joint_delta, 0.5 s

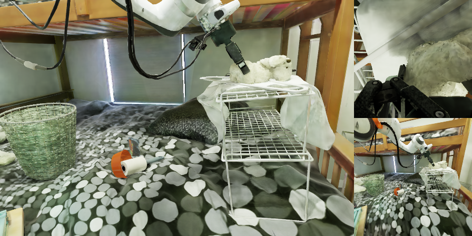R joints -4 31 16 -73 -40 118 70, 796 9 419, 36 -39 -85, 73 68 0, 76. Camera 221 -488 492, 50 82 -29, 84 -54 -5

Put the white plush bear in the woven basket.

R497496501495500504501450
